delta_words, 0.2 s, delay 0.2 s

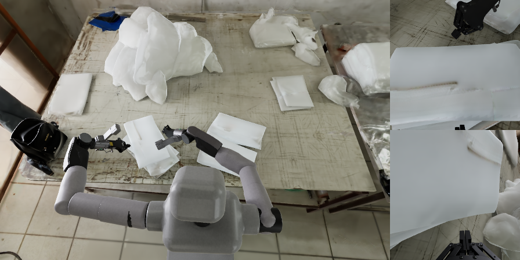R -207 1130 632, -64 61 46, -28 -75 61, 0. L -410 1134 540, 61 74 28, 42 0 -91, 0. Camera 1253, -1 87 49, 100 1 0

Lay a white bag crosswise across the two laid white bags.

R left 18 down 6 near 12 tipaway 0 L right 24 down 6 away 9 tipaway 0
